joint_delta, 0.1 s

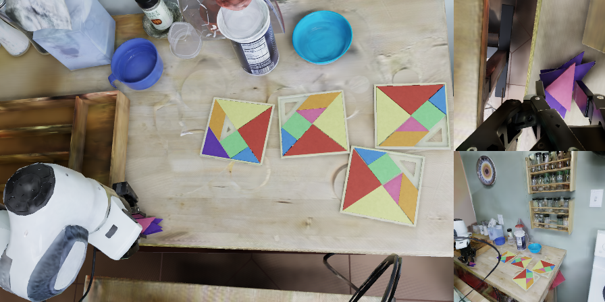R joints 147 53 -88 -166 82 127 64, 245 173 21, 0 0 -100, 99 15 0, 38. Camera 144 -205 856, 28 24 -93, 7 -97 -23

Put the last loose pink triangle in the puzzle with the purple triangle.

R498500498501497499503491
